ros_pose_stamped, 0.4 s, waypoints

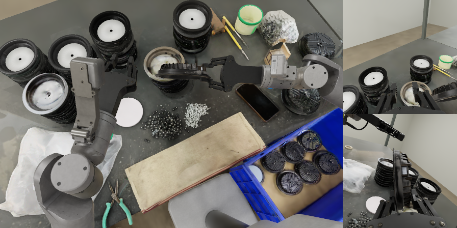R 487 -28 298, 46 89 2, 82 -43 39, 29. L 553 151 375, 81 -56 -17, -56 -83 0, 29. Camera 267 159 790, 30 -12 -95, -41 -91 -1
right_pose: {position: {x: 0.4868, y: -0.0284, z: 0.2983}, orientation: {x: -0.515, y: -0.476, z: -0.670, w: 0.243}}
right_gripper: {position: 0.0288}
left_pose: {position: {x: 0.5531, y: 0.1514, z: 0.3749}, orientation: {x: 0.731, y: -0.225, z: 0.615, w: 0.191}}
left_gripper: {position: 0.0294}

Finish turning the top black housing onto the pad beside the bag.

right_pose: {position: {x: 0.4855, y: -0.0296, z: 0.2978}, orientation: {x: -0.289, y: -0.639, z: -0.712, w: -0.034}}
right_gripper: {position: 0.0000}
left_pose: {position: {x: 0.5529, y: 0.1511, z: 0.3757}, orientation: {x: 0.732, y: -0.225, z: 0.615, w: 0.189}}
left_gripper: {position: 0.0304}
